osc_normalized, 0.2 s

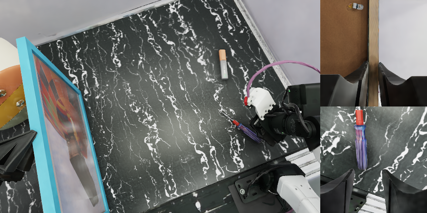R 157 -340 80, 35 14 -93, 50 -86 6, 43. L 297 215 330, 75 -66 -1, 2 0 100, 15. Camera 142 2 757, 27 -10 -96, -35 -94 0

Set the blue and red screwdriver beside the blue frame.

[-0.016, 0.005, -0.029, 0.008, 0.030, -0.006, -0.01, 0.000, 0.000, 0.000, 0.000, 0.000, 0.000, 1.00]
